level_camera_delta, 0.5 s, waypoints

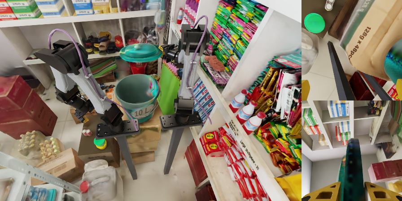R 62 486 849, -71 10 69, 1 99 -14, 21. L -343 697 501, 20 94 26, 69 -32 65, 93. Camera 638, 0 76 65, 100 0 0

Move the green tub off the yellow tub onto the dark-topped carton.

R500464570510514504479 L440550490489475529500
